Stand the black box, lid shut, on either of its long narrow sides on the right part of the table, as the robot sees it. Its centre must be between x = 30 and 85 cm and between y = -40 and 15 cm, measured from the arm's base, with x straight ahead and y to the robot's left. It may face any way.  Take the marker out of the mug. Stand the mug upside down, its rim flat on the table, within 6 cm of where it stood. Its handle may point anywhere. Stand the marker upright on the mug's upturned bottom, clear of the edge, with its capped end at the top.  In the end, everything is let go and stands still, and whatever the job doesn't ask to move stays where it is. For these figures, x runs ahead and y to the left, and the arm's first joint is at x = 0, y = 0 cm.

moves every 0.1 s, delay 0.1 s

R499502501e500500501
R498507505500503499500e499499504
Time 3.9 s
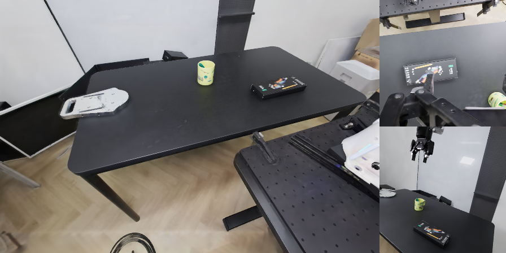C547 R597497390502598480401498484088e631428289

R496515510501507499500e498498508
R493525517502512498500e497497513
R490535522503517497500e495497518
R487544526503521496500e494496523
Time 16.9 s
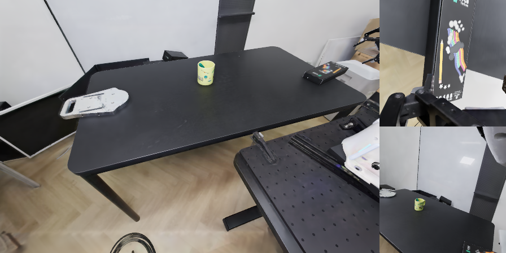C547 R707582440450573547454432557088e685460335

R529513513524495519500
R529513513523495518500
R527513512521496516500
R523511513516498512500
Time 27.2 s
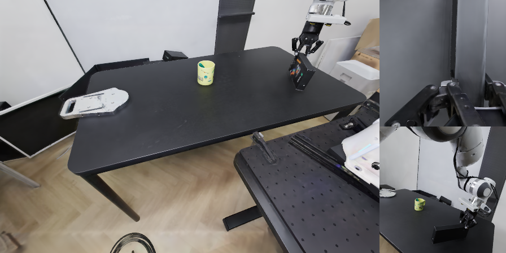C547 R647591449486593466404496529032e649464370

R505511498499500496490
R506512498499500496490
R506510499499501496490
R506508499500501496490
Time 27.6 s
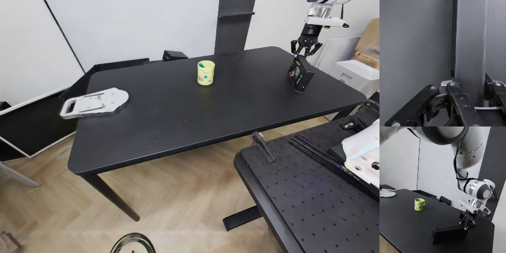C547 R647593449487593465404497528032e649465371

R506505499500501496490
R506505499500500497490
R506505498500500497490
R506505498500500497490
R505505498500501497490
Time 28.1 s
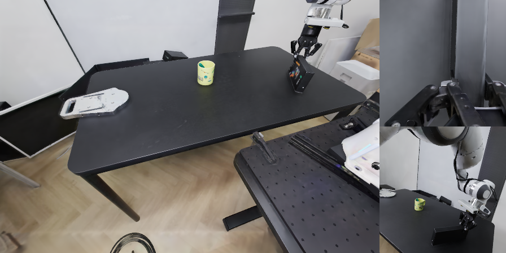C547 R647593449487593466404497528032e649465371

R505505498500501497490
R503505498
R502504498
R502504498
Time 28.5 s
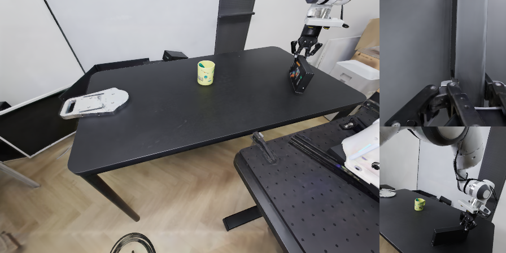C547 R648594449489593466404499529032e649465371

R502504498
R502504498
R501504498
R500504498501500499490
R499504498503500499490
R499505497504500499490
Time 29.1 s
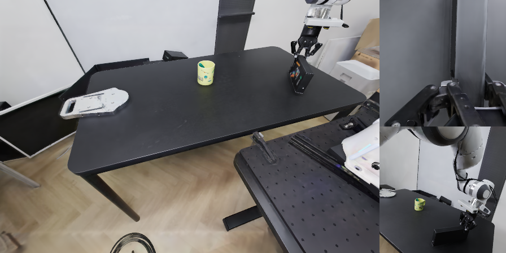C547 R648594449489593466404500529032e649465371

R499506496506500499490
R499505496505499499490
R499505496504499500490
R499504496502500500536
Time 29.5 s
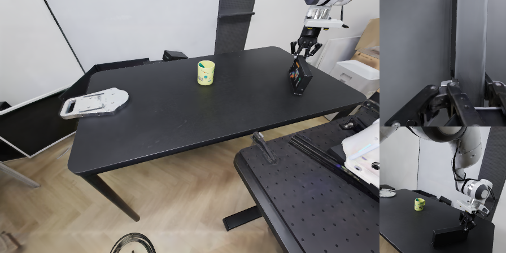C547 R647594449491595469404501529032e649464370

R500504497501500501536
R500503497501500501536
R500501497501500501528
R499497498501500501519
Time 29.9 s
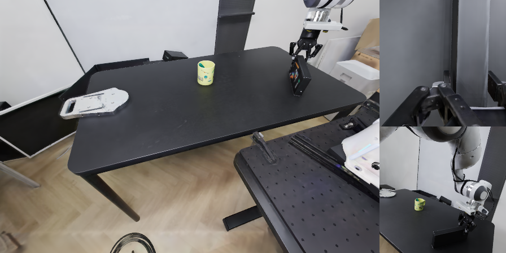C547 R648596448491595470404500529058e649463370

R499494499500500501510
R499493499
R498493499
R498494499
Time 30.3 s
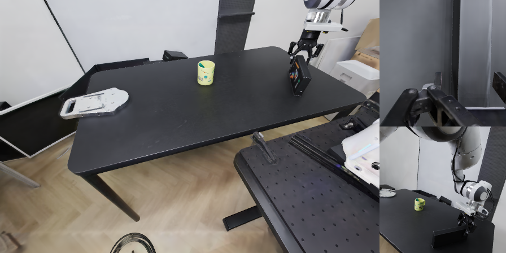C547 R648596448491595471404500529068e649463370

R498495498
R498497497
R498498497
R498499497
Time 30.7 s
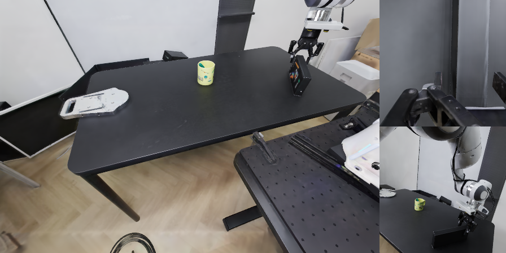C547 R648595448491595471404500529068e649463370

R499500498
R499491500
R500481502
R500459504501502500500
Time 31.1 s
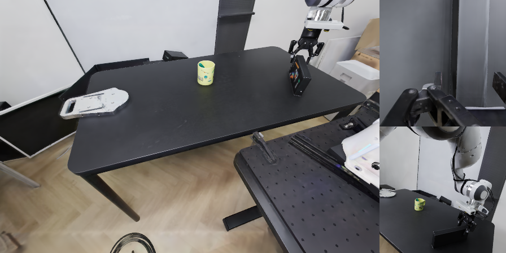C547 R647594448491595470404500529068e649462369

R501441505502505499500
R485437503503509497500
R469440499504514496500
R456461495504514496500
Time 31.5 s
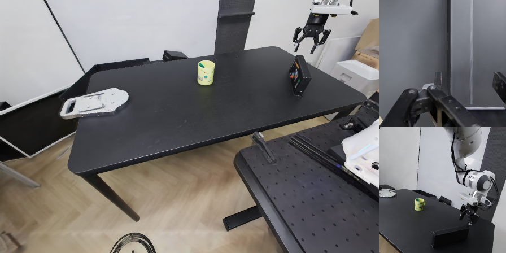C547 R645577450489596473406499535068e646454364

R450481491503513495500
R450496492503512495500
R463504496503510496500
R464505498503510497500
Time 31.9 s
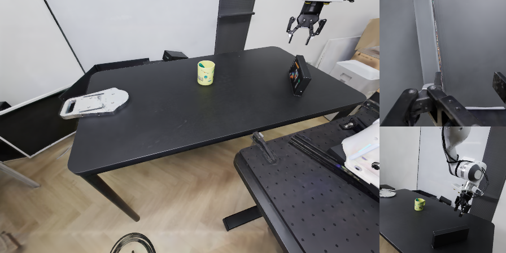C547 R630571447490596475410502544068e640448359

R463504500504510497500
R458502501505511497500
R465501502504509497500
R462500501504509497500
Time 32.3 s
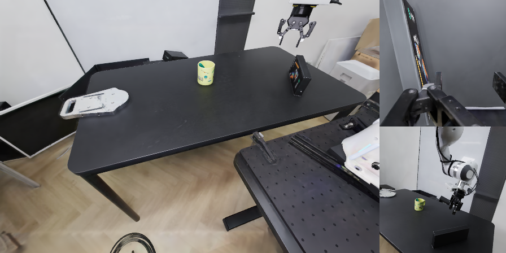C547 R619572445490597478414503550068e637446358

R460500502505510497500
R455501501505511497500
R464501502504509497500
R462500501504509497500
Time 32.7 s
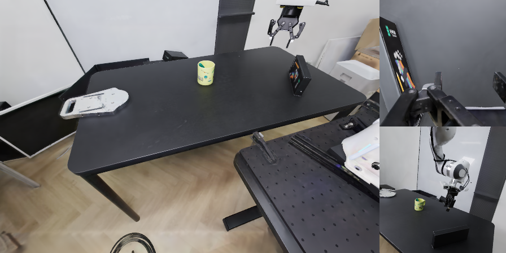C547 R607572444491598480417504556068e633445357

R461500502505510497500
R455500502505511497500
R464500502504509498500
R462500502504509498500
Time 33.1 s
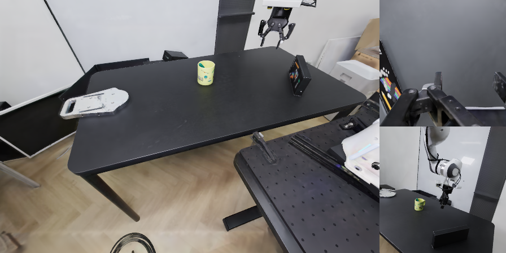C547 R595572443492598483422504562068e629444356

R460501503505510498500
R455501503505511497500
R463501503504509497500
R462501503504509497500
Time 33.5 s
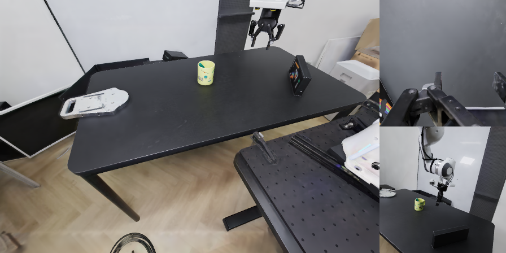C547 R583572442492599485427504568068e625444356

R461501504505509497500
R456501505505510497500
R465502506505508497500
R462502506505508497500e479505503
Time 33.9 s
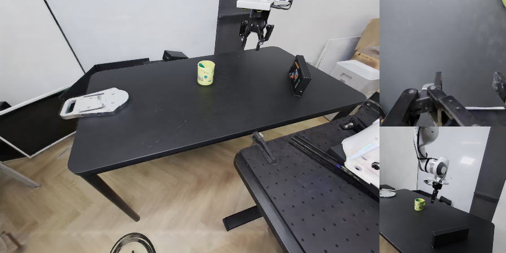C547 R573572440492599487432504573068e621444356

R460503508505509497500e477507504
R455503508505510496500
R463503509505508497500
R461505511505508497500
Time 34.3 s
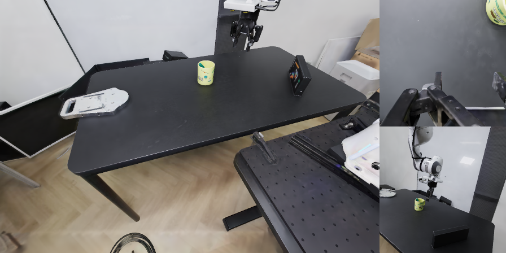C547 R562572438494599490437504577068e616444355

R459507512505509497500
R454509512505510497500
R461509513504508497500
R459512513505508497489
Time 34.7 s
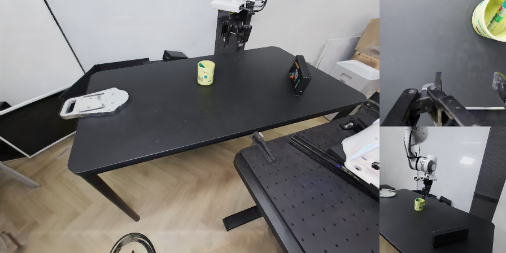C547 R551571436495600493443503582068e611445355

R458514513505509497489
R459515513505509497492
R458517512504509498487
R461518513504508498487
